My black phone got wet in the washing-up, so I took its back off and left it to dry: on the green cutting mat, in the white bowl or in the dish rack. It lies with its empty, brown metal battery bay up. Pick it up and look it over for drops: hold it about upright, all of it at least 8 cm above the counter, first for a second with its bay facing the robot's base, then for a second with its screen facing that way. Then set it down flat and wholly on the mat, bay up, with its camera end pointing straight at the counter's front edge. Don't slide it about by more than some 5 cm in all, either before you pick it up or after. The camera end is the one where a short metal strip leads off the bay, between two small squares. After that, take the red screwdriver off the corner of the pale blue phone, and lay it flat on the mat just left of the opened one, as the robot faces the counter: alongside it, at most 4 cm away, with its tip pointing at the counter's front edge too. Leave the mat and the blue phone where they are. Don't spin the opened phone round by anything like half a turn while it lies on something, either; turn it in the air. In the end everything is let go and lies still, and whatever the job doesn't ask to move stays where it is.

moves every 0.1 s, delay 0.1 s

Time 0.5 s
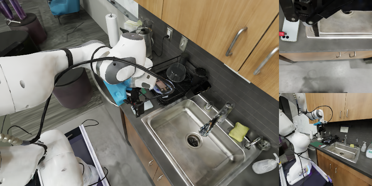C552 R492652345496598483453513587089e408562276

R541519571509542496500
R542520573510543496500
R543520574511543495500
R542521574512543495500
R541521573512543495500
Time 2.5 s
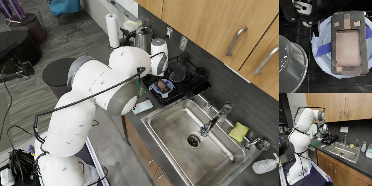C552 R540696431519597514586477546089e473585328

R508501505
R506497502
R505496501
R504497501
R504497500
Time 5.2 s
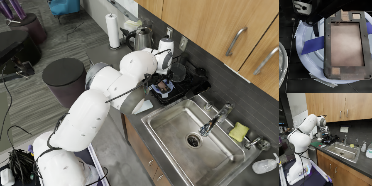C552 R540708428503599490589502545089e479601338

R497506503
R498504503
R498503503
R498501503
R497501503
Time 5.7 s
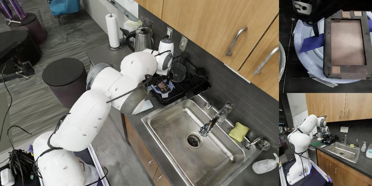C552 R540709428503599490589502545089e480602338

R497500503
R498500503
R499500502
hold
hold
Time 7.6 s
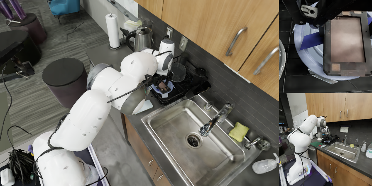C552 R539710429501600491589503545074e479602338

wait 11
R499497500
R499494500501500499490
R500483501504500497490
R500472502507500494490
R501459502514500488490
R502447499519501484490
R501436493524501480490
R499430487525500477490
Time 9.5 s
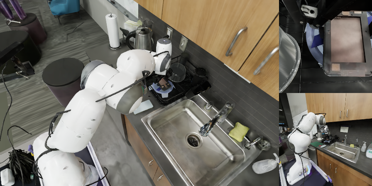C552 R540703434511599507588487545074e476594334

R491427488519495479490
R482427491513491483490
R470431505506481486490
R463434518502473486490
R460444528500465485490
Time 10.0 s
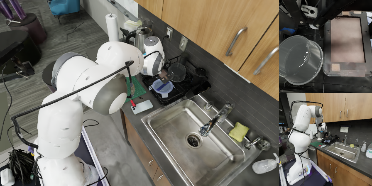C552 R537681435529591530577460549074e466577323

R461452532500460484490
R464460532502459482490
R467465532505459481490
R467466532507459479490
R466466532509460477490
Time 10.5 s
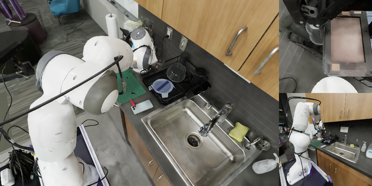C552 R521667448527585546536447577074e460573320

R465465533510461476490
R464464533511462475490
R463463535512463474490
R464464537514464473490
R463465540515465472490
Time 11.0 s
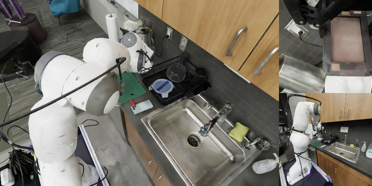C552 R508659459522572566486435575074e461572318

R463466542515466472490
R462466544516467471490
R460463547516468470490
R459461551517469468490
R459460554517471467490
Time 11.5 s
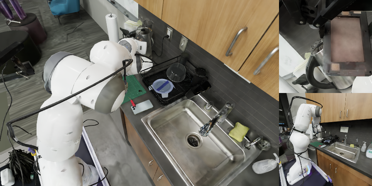C552 R493650470511553584437438547074e464576322

R458459555517473465490
R457458557517475464490
R456457558516477463490
R454456558516480462490
R452454561517484464490
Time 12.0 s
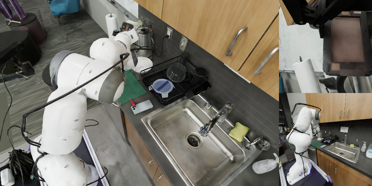C552 R474638487498534594405470509074e461582334

R449453563517488467490
R446451565517494477490
R443451565518498485490
R447453561517501492490
R451457556516503496490
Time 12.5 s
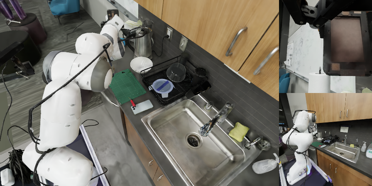C552 R457627504497521598400499497074e450588345

R461462548514503498490
R469466542513503499490
R479471533511502498490
R487476526509501498490
R493481518507501498490
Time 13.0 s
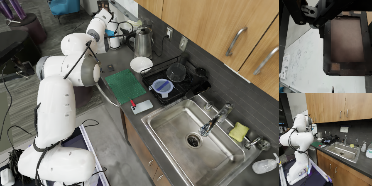C552 R441617519501508600400501501074e435598356

R497484513505500499490
R498485510504500499490
R497485508504500499490
R497486507504500499490
R496487507503499499490
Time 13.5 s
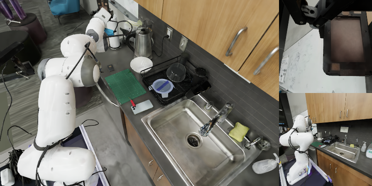C552 R441616521502506600400501502074e434602358

R496488506503499499490
R497490505
R498493503
R499497502
hold
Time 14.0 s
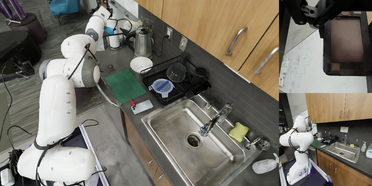C552 R440613523502502600400502502074e434604359

hold
hold
hold
hold
hold
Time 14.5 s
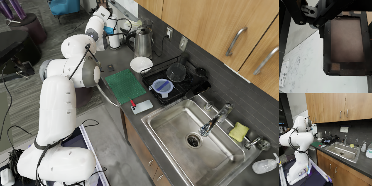C552 R440613523502502600400502502074e434604359

R502501499
hold
hold
hold
hold
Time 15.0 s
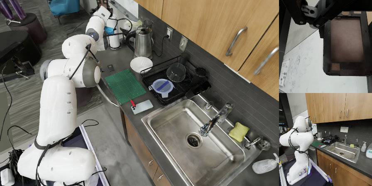C552 R440613523502503600400503502074e434604359

hold
hold
hold
hold
hold
hold
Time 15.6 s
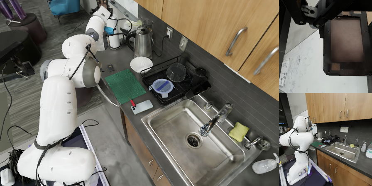C552 R440613523502503600400502501074e434604359

hold
hold
hold
hold
hold
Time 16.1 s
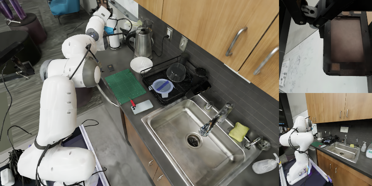C552 R440613523502503600400502501074e434604359

hold
hold
R497498500498500498490
R494496501497500496490
R487491503493499491490
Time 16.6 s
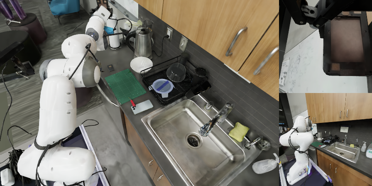C552 R440613523502504600400503501074e434603359

R481487505489499486490
R475486504483498480490
R473486503479497476490
R474493499476494474490
R479499497474493474490
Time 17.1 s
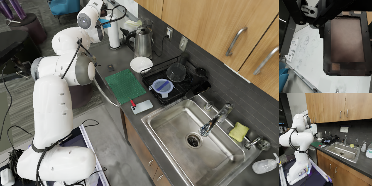C552 R432611524501524597402522496074e431597355

R485512493473490475490
R489521490472488477490
R494531485472484480490
R498537482472482483490
R501542477473479486490
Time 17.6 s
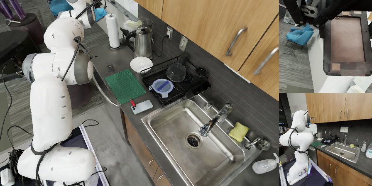C552 R426618518501560580415543469074e432590351

R503546474473477490490
R504548469474475494490
R504548466475473498490
R505548463477472501490
R506548461478471504490
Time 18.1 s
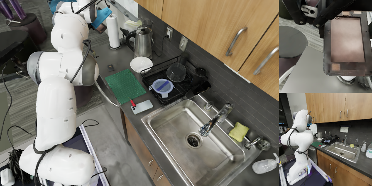C552 R427637502493587549436534431074e437590350

R508547458479471507490
R508545456480470510490
R510542454481470513490
R510538452483470515490
R512534451484471517490
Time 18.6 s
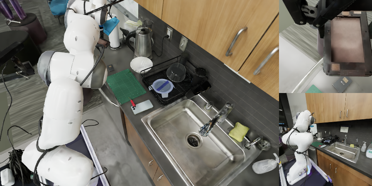C552 R431653481479597516463507407074e444591349

R513531449485472519490
R515527447486473521490
R517524446486473523490
R520520445487474525490
R521517445488475527490
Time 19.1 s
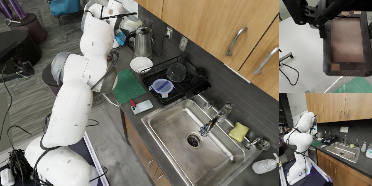C552 R438665454464591479501478403074e453595349

R524513445489477528490
R526511444489479529490
R529507444490480530490
R530505443490481531490
R534502443491483531490
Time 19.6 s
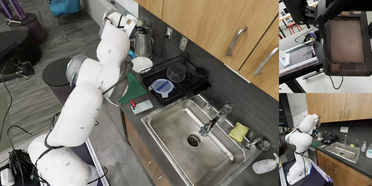C552 R451669422453568443544462418074e464601348

R537501443491484531490
R542498443491485530490
R544497442490486529490
R542496449491488527490
R540495455492490525490
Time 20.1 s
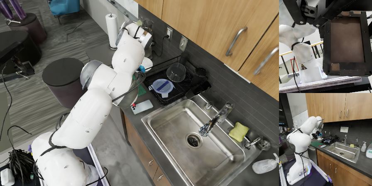C552 R466665394450538422572469438074e474606346

R534496466494492522490
R529497474495494518490
R520501486498497514490
R514503494499498511490
R508506502501500508490
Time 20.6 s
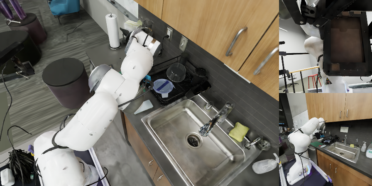C552 R478660379454518413584478451074e479610343

R505508506503501506490e507519503
R503510509504502505490e506518503
R503511509504503504490
R503511509503503504490
R503511509502503503490
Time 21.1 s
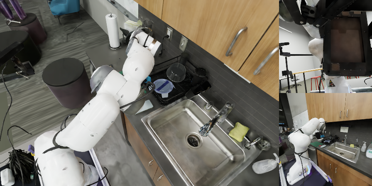C552 R479659377455516412586480452074e480611343

R502511508502503503490
R502508507502502502490
R501503505
R501499503
R500496502
